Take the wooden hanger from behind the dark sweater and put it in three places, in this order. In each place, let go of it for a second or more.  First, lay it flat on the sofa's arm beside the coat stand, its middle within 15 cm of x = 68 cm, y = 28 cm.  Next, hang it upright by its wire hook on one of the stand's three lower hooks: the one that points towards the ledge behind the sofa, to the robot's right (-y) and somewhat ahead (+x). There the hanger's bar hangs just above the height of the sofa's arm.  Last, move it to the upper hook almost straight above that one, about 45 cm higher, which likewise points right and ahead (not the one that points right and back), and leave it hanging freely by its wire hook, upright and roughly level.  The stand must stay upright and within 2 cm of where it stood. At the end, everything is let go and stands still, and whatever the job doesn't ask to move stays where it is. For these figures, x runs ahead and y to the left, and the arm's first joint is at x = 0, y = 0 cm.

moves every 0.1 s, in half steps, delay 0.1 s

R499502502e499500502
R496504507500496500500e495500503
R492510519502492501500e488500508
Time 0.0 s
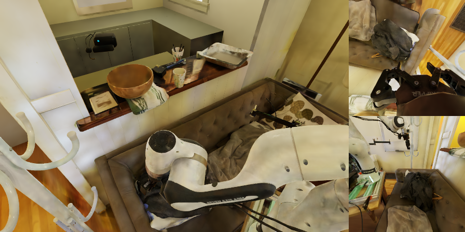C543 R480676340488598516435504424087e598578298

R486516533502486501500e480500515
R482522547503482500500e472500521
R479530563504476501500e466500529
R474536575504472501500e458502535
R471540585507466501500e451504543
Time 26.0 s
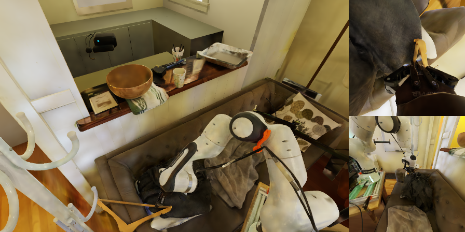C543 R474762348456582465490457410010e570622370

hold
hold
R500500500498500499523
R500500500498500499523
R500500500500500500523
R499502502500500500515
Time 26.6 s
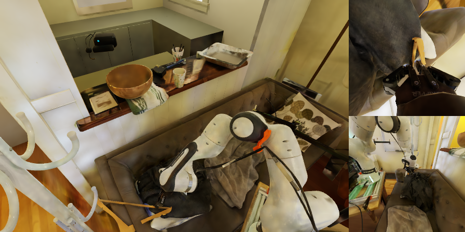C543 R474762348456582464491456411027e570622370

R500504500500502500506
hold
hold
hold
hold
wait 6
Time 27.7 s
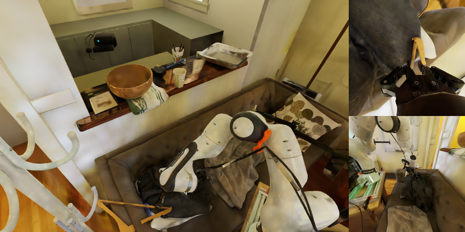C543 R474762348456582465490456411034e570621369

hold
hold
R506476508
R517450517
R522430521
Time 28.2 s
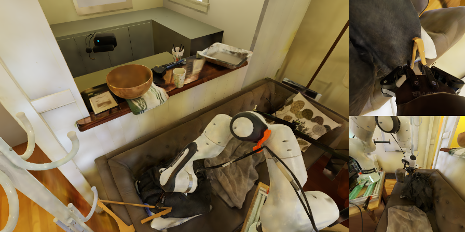C543 R474762348455582465489456411034e570621369

R530416520501498496500
R504422498506500484500
R477432478512504473500
R466448469513504472500
R445454462517506470500
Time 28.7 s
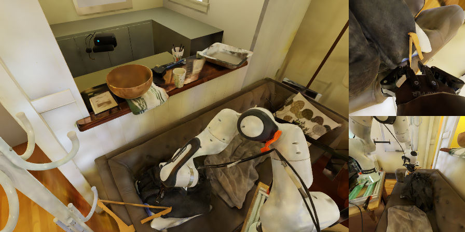C543 R473752349459585468484458410034e569611360

R432456467518508468500
R430458475519508471500
R422460475522510474500
R421464473522512479500
R440474481518512484500
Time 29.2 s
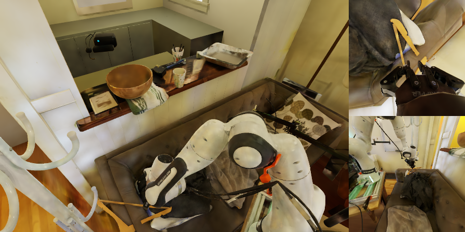C543 R460747341471593479473471408034e554603339

R440484481521514494500
R440492484524516499500
R436500483529520511500
R430506478533520522500
R429514473534520528500
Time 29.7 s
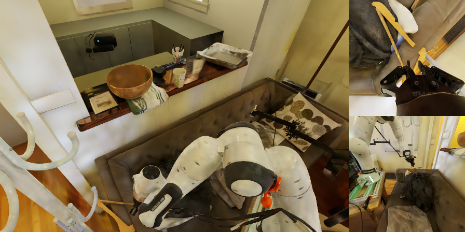C543 R446744336467594498461485409034e544604319

R434522474535520529500
R438522477534520528500
R443518481531518526500
R443514484528514523500
R453508494520510517500
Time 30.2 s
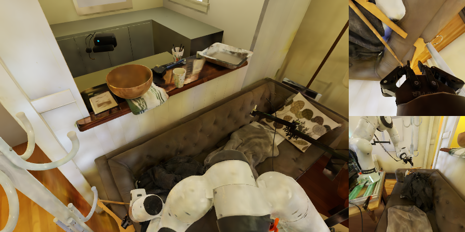C543 R438746330453586519452493413034e536611300

R456506500517508514500
R459504505514506511500
R462502505514506511500
R464504499512506510500
R465506495512506510500
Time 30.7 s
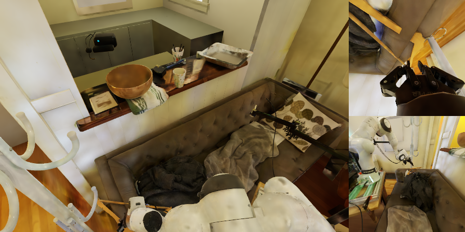C543 R433747329447580530447497415034e533620286

R465506492512504510500
R468504492512504510500
R473504495509502508500
R478502498509500505500
R482500500506498502500
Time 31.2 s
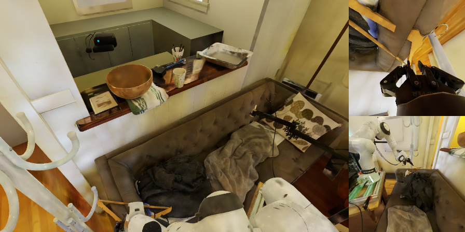C543 R430748327445576535444498417034e532625279

R485498503
R486496501
R486498501
R488500498
R493502496
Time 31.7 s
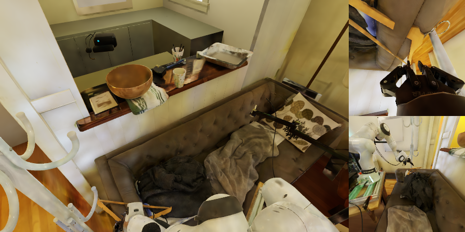C543 R429748328444574536445499417034e532627277

R497504497
hold
hold
hold
hold
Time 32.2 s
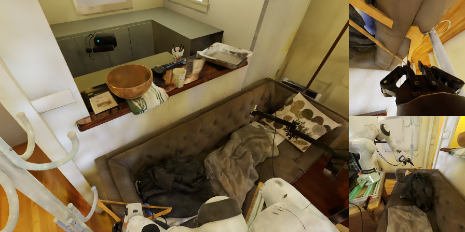C543 R428748328444574537445500416034e532628277

hold
hold
hold
R491518505503500500512
R479538513506502499512
R468556520510502500509
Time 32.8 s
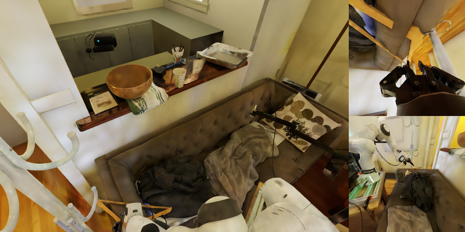C543 R428749328444574537445500417040e531629276

R460568524513500500500
R465556518512498502500
R466552516510498503500
R467546514507500504500
R469540516507502504500
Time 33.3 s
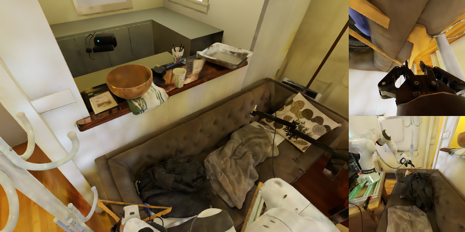C543 R423758331445573541445505417046e528641273

R470536514
R474530512
R477526512
R484520510
R485518511
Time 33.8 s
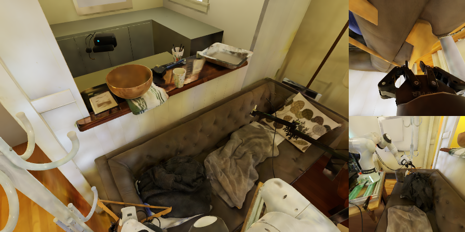C543 R419763333445571543445507417046e527650272

R487518513
R487520515
R487520515
R490518515
R493514512
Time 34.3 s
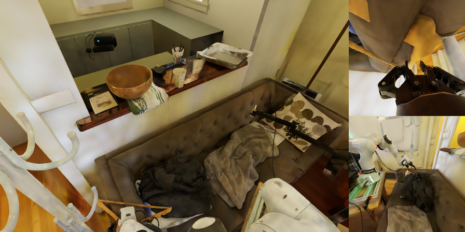C543 R417765334445571543445507417046e527653272

R495510509
R498510509
R498510509
R500510510
R501510508
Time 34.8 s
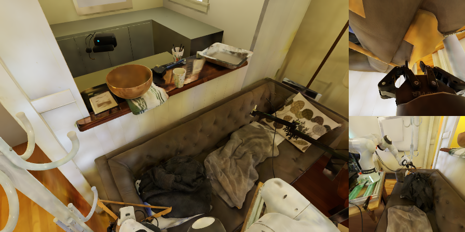C543 R416765334444571543445507417046e527654273

R502512507
R503512503
R503512500
R504512498
R505512497
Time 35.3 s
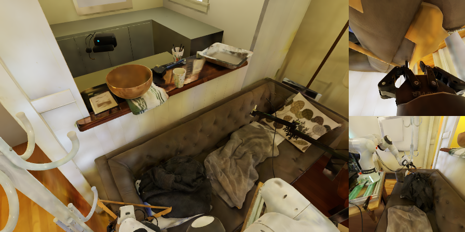C543 R416765335444571544444506418046e526654274

R505512497498498499460
R505512497498498499460
R505512497498498499460
R506514492498498499466
R506516487498498496476
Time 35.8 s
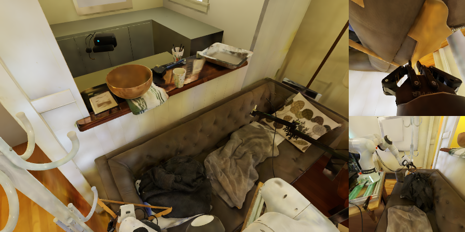C543 R416765337444570544443506418023e526654274

R507516485498498496479
R507516485498498496479
R507516485498498496479
R507516485
R507516485
R507516485
R507516485
R507516485
R507516485
R507516485
R507516485
R507516485
R507516485
R507516485
R507516485
R513494487
R518472491
R540442499
R560414509495498496490
R563398515486496499490
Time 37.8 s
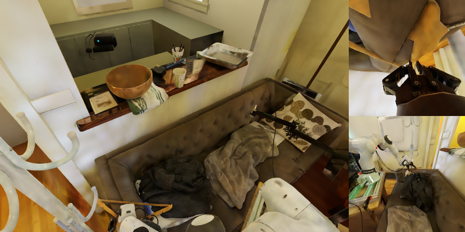C543 R417764338444570544442506418020e526651276

R556394518473494498490
R540398518460494498490
R526398519452492502490
R517398517449492505490
R517404514449490505490
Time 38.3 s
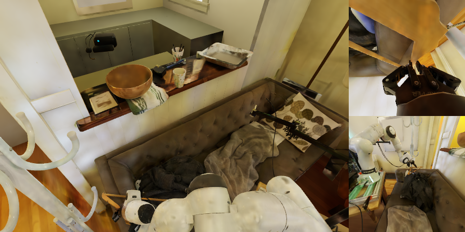C543 R423755344445578530441488420020e526631299

R519412511449490505490
R521424507451490503490
R521430507451490503490
R519436505451490503490
R513442503451490503490
